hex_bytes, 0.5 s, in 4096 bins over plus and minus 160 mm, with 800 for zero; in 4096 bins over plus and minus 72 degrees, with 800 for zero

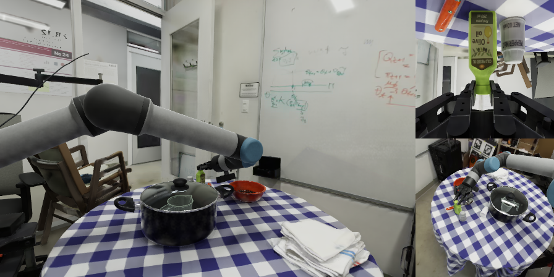R -21 254 944, -63 34 70, -75 0 -67, 19. Camera 369, 0 12 99, 100 -2 0

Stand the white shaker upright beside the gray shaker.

79080A6D97FD80B804904
